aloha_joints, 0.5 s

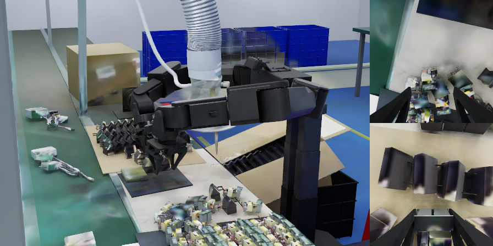R joints -81 43 92 -84 -72 54 52, 441 -157 21, -5 39 -92, 99 11 0, 44. L joints 106 -46 -114 71 97 -48 -70, 507 292 129, 4 -14 -99, -94 -34 1, 58. Camera 902 1748 728, -29 -91 -29, -95 30 0
[1.858, -0.808, -1.998, 1.235, 1.685, -0.845, -1.228, 0.58, -1.418, 0.751, 1.611, -1.460, -1.259, 0.949, 0.900, 0.44]

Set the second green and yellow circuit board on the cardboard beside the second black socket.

[1.858, -0.808, -1.998, 1.235, 1.685, -0.845, -1.228, 0.60, -1.421, 0.741, 1.613, -1.452, -1.257, 0.955, 0.904, 0.59]
